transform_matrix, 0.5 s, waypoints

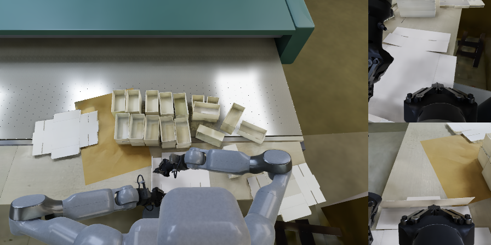R 364 138 27, -1 69 -72, 100 2 0, 0. L 242 44 9, 17 -65 -74, -97 -26 0, 0. Camera 21 2 1242, 47 -3 -88, -2 -100 2
right matrix: -0.013 1.000 -0.013 0.364 0.722 0.019 0.692 0.138 0.692 0.000 -0.722 0.027; gripper: 0.000
left matrix: 0.192 -0.966 0.175 0.242 -0.711 -0.260 -0.653 0.044 0.676 0.001 -0.737 0.009; gripper: 0.000

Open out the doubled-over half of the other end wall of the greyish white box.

right matrix: -0.020 1.000 -0.015 0.364 0.712 0.024 0.702 0.180 0.702 0.003 -0.712 0.008
left matrix: 0.196 -0.966 0.170 0.240 -0.716 -0.260 -0.648 0.044 0.670 0.005 -0.742 0.007
